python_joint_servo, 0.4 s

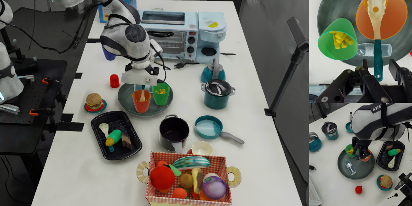R joints -32 29 27 -116 21 141 -107, 601 17 126, 5 43 -90, -99 11 0, 44. Camera 666 -1040 975, -1 73 -68, 100 2 1
arm.servo_j([-0.558, 0.510, 0.479, -2.029, 0.359, 2.458, -1.870])
arm.gripper.move(0.044)

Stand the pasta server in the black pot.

arm.servo_j([-0.551, 0.520, 0.472, -2.028, 0.348, 2.472, -1.871])
